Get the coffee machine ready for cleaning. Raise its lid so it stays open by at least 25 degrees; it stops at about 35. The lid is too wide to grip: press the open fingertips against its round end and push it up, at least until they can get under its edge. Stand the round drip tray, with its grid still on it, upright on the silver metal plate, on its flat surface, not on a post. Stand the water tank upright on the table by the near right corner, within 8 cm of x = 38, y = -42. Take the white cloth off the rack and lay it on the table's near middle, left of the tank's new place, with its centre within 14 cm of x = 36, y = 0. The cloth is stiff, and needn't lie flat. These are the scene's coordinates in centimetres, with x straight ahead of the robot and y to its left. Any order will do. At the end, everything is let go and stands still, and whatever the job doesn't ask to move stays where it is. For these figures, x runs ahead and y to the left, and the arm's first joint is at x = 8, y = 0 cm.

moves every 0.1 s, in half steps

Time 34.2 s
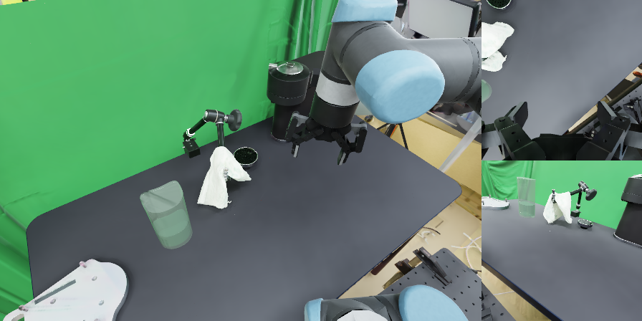C547 R537606349499600500597501478085

R498510514503492501500
R495520528506486504500
R489546560514468507500
R485562579519458509500
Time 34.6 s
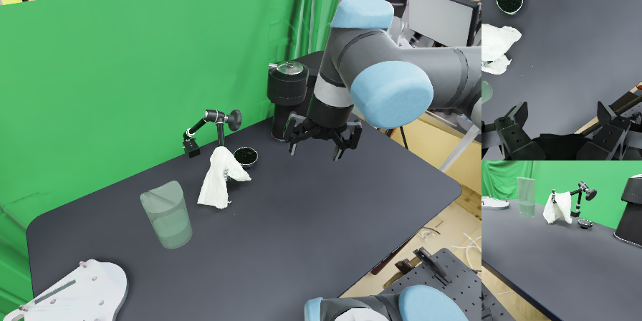C547 R536610356496600506599505490085

R479586606527440512500
R478594617530432513500
R478602626533426514500
R478602626533426514500
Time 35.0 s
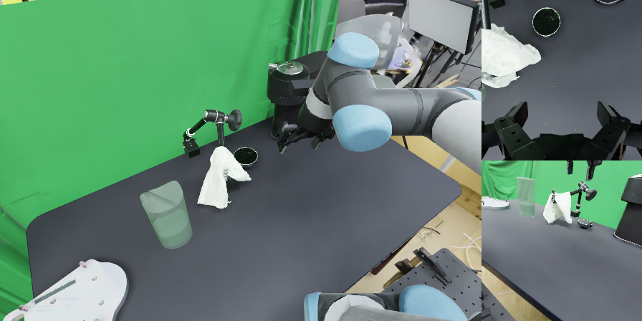C547 R532626377483596521594510533085

R475602625533426516500
R474602623533426516500
R467606618532428517500
R463610613529432516500
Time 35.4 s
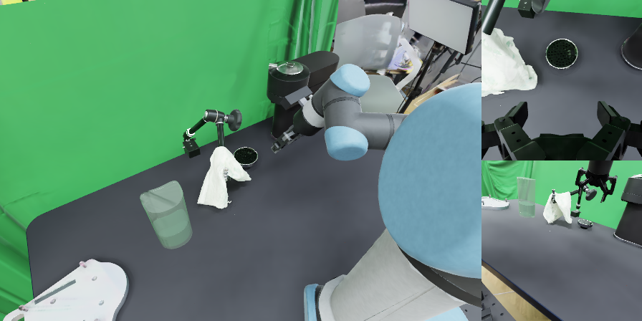C547 R527644400462588528568506573085

R446616601526442519500
R435616590524448520500
R428608565518462520500
R428598550514468518500
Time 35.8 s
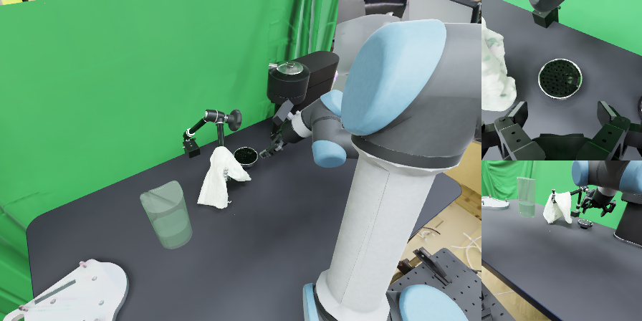C547 R516663416444579526543501590085

R442572526508482514500
R455554516505488511500
R477524504501496506500
R489512500
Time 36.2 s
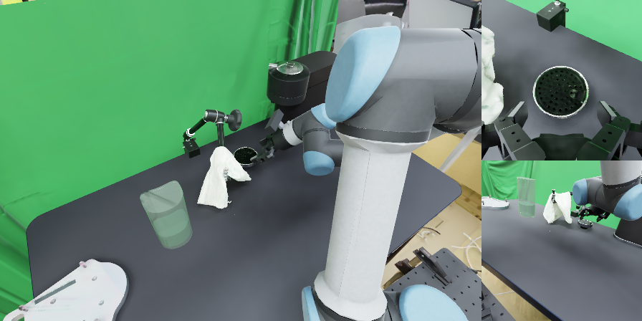C547 R509671419438574525537500593085

R497502497
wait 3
R495514498
R491528500
R484546503
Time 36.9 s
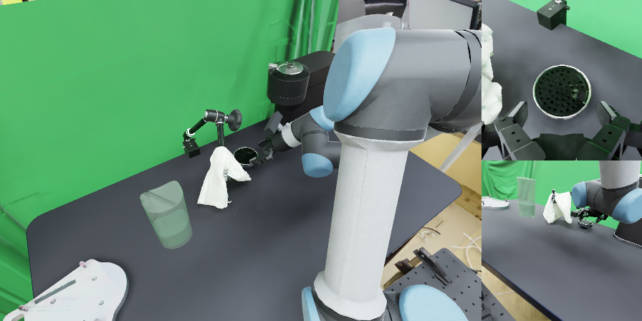C547 R508674419437574524537500593085

R480552505
R479548507
R479540507
R474524510
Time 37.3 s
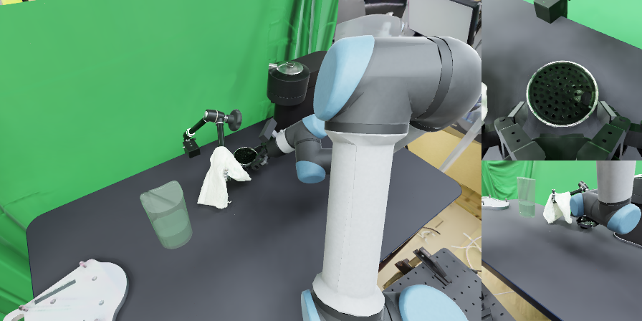C547 R504682420437574524536500593085

R472516510
R472506510
R474504511
R484502507499500498493
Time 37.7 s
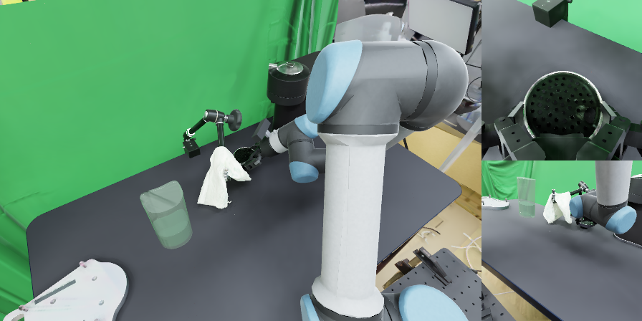C547 R499683422437574524536500593085

R493502503499500498493
R502502499499500498493
hold
R502482499
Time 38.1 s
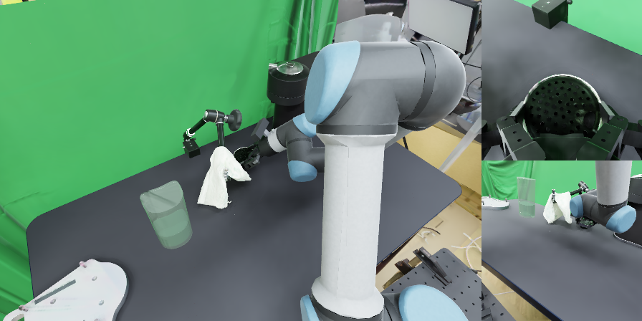C547 R498683422437574524536500593082

R502462499
R502444499
R502444499
R502462499
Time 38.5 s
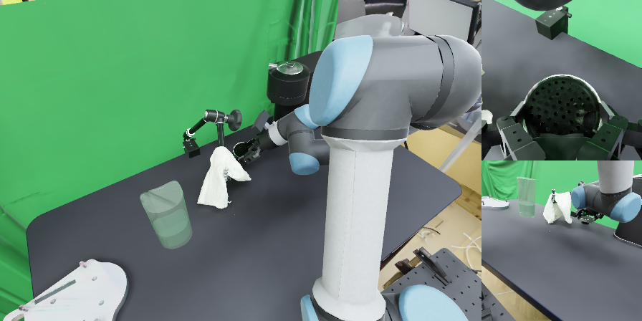C547 R498674422437574524536501593082

R502482499
hold
hold
hold
hold
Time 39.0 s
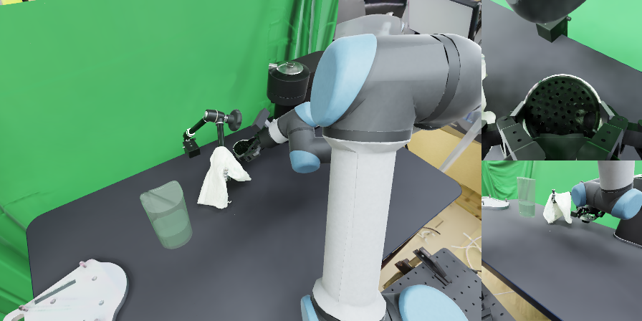C547 R499673422438574524536500593082

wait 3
R512500488500498500490
R525500473500494500490
R556498444500488500490
R576496424500482500490
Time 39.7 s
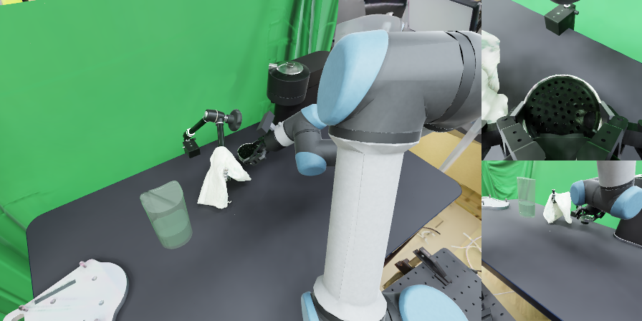C547 R502673418437575522533500594082

R600494400501478502490
R609494392501476502490
R616494382501476502490
R613494381501474502490
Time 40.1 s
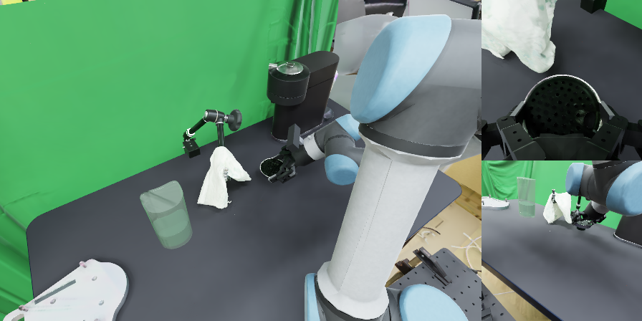C547 R524672396434575511517501599082

R594492368501474502490
R576492356503474501490
R516492350502480499490
R473492352502484499490
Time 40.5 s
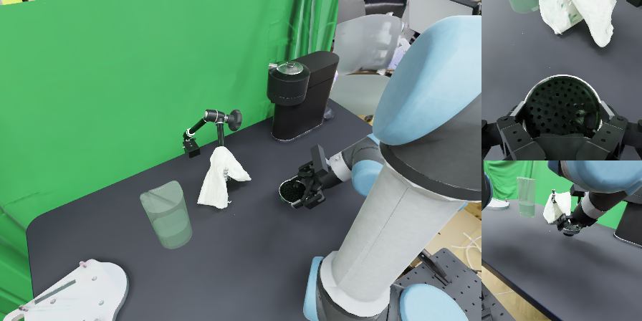C547 R533671370433574501502500600082

R416492371500490500490
R392492386500494500490
R366492402
R362492406
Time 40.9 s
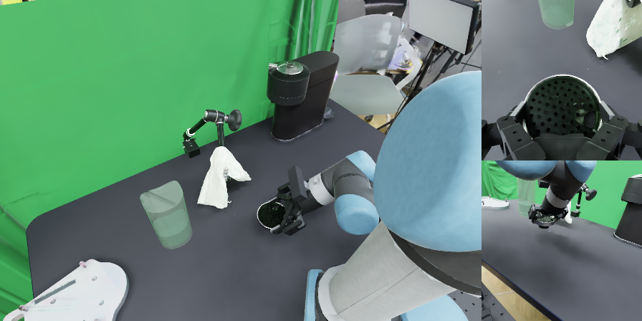C547 R514670349434575499499500600082

R359492410
R361492409
R358492408
R360492407
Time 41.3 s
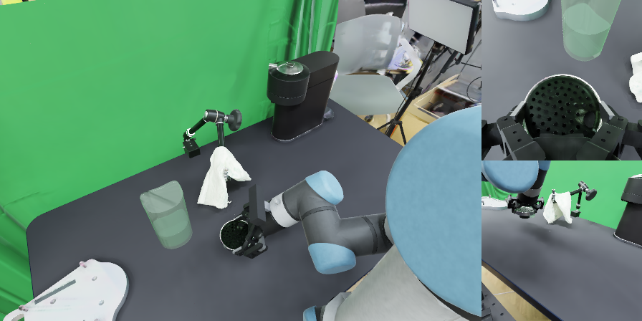C547 R489668333433575499499500600082

R358494408498504501490
R357496411498506501490
R356496418498514501490
R354496423500518500490
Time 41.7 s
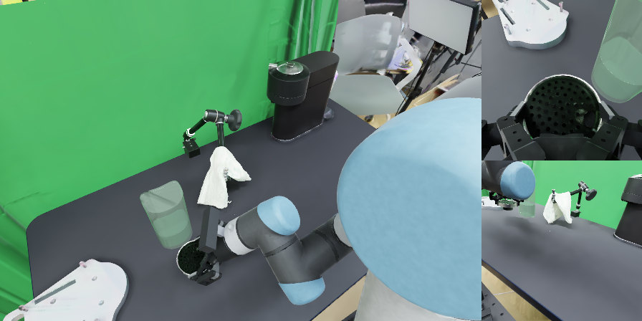C547 R463667318433574503504500600082

R351496426500526500490
R350498429500530500490
R348498434500538500490
R348498439500544500490
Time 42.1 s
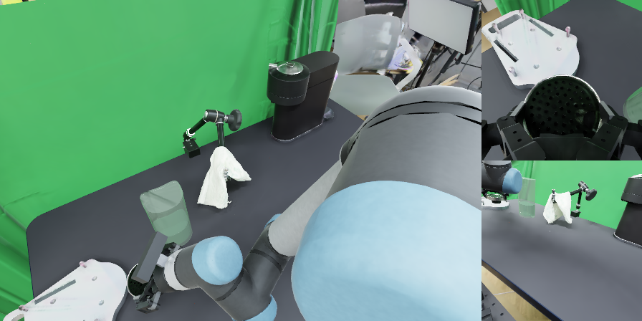C547 R440666306435574514520500598082

R343500443500550500490
R344500445498556501490
R356502453500554500490
R369502458500550500490
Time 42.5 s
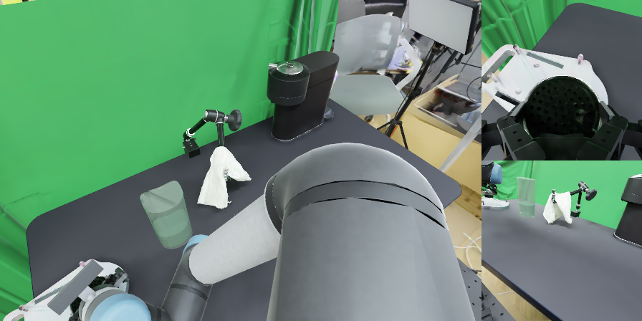C547 R413665297442574534551500586082

R406504470499536498490
R434504479498526501490
R472506491500512500490
R486506498
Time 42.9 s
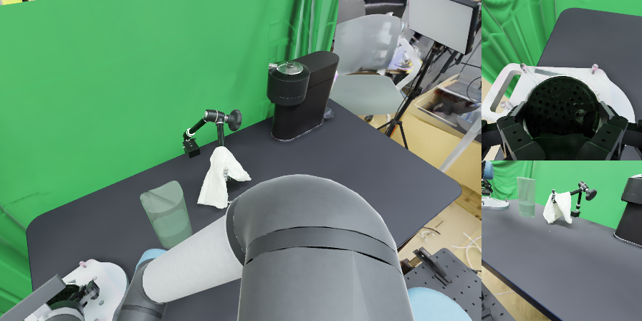C547 R399664292449574544566500575082

R498508501
R498506501
R498506501
R498506501
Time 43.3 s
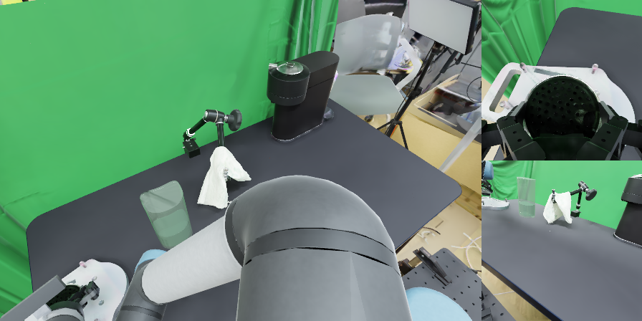C547 R399665292450574545566500575082

R498504501
hold
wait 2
R495510509
R491522515
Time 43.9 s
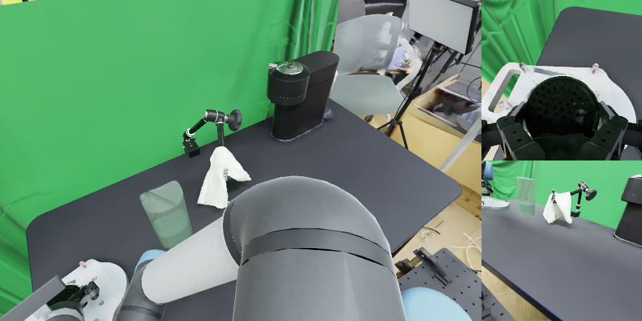C547 R398666293450574545566500575082

R483538530
R479546536
R480544533
R486538522
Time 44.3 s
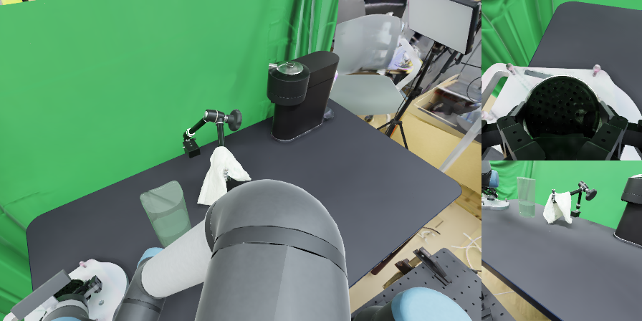C547 R395673298450574545566500575082

R493528510
R497526503
R498514501498498501514
R498506501
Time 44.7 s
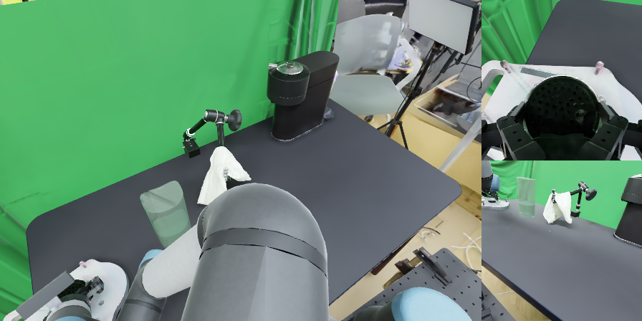C547 R394677299450574545566500575082

hold
hold
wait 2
R502484499
R503464501
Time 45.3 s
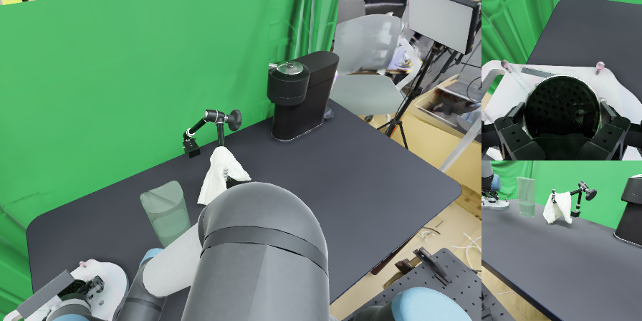C547 R394676299449574544566500575085

R503426501499502498500
R503402501
R514388511485522496500
R527390521473538493500
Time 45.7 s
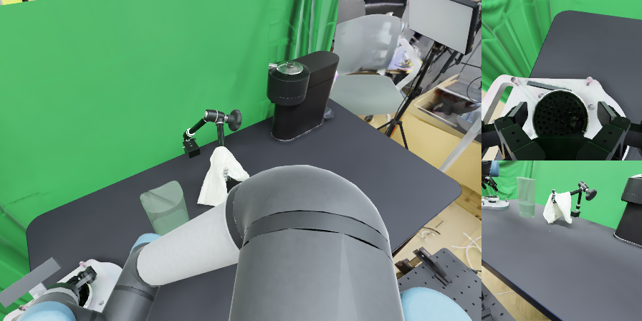C547 R396661300455578543571502571085

R538398531460560489500
R542404534455566487500
R544408535452572486500
R545408537450572485500
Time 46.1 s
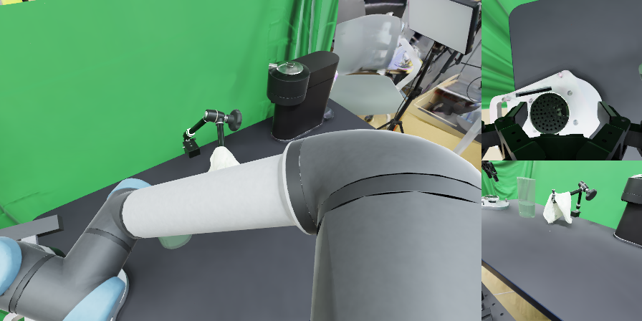C547 R403647305476591535591509540085

R544408535450572485500
R544408535450572487500
R555420544456572489500
R567432556461574491500
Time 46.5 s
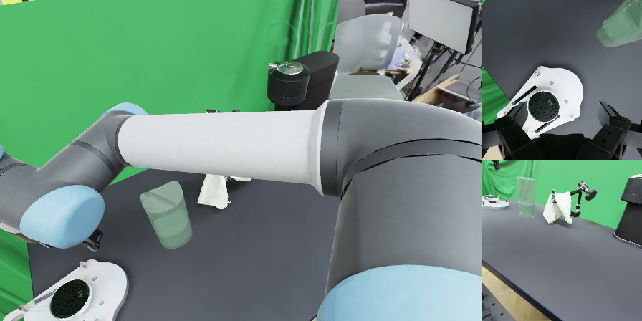C547 R413632313498600509599503488085

R585462574474574496500
R596482582487572499500
R605504589496568502500
R604510591498566501500
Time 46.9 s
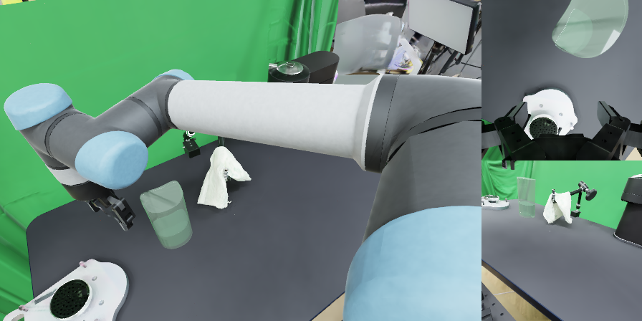C547 R430630327501600500585499447085

R602516586501562502500
R598516583501560502500
R576510562501546502500
R554506548500532500500
